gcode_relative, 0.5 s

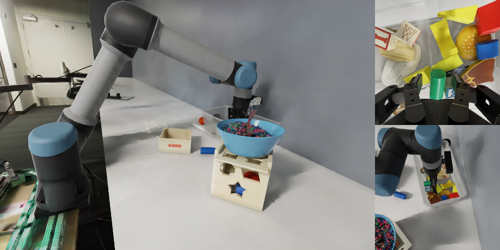R 701 3 76, 1 5 -100, 0 -100 -5, 48. Camera 124 -618 355, 43 85 -32, 90 -44 5

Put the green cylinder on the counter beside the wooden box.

G91 G1 X-0.1 Y0.2 Z-12.3 A0.2 B0.0 C0.0 S7.9
